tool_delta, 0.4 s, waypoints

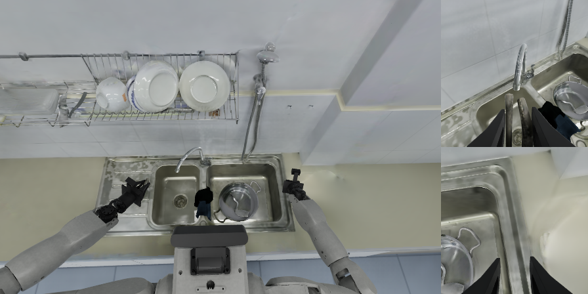R 418 1340 508, 10 77 63, 99 0 -15, 27. L -311 1080 400, 49 39 78, 84 1 -54, 25. Camera 1518, 2 88 48, 100 -2 0

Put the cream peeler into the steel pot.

R498499500500500500501 L435586610495491503475
